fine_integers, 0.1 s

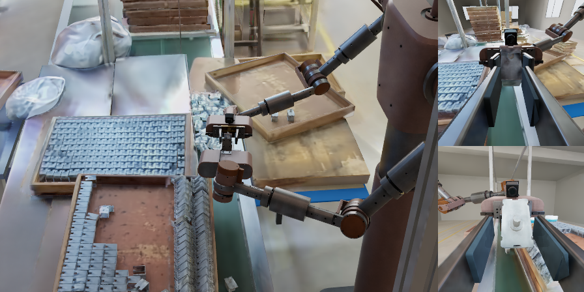R 556 -16 219, 11 96 27, 99 -12 1, 38. L 562 24 225, -13 -97 -19, -99 14 -2, 20. Camera 705 1507 1312, -6 -80 -59, -100 8 0
55568,-1596,21919,-10766,-9656,-14308,3839,56211,2427,22453,12292,-14292,10344,1999

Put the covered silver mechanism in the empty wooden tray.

55868,-559,20789,-10743,-9544,-14389,3784,56210,2427,22451,12292,-14292,10343,1369
